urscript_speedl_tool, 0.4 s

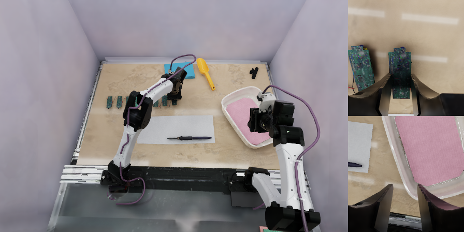R 339 765 376, -10 72 68, 99 0 14, 39. L -19 952 630, -2 91 41, 100 0 5, 28. Camera 977, -2 88 48, 100 2 0

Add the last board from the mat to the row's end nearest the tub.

speedl(in_tool([0.000, 0.000, 0.000, 0.00, 0.00, 0.00]), a=5) # right
rq_move(139) # right
speedl(in_tool([-0.003, -0.001, 0.006, 0.01, -0.01, 0.00]), a=5) # left
rq_move(214) # left
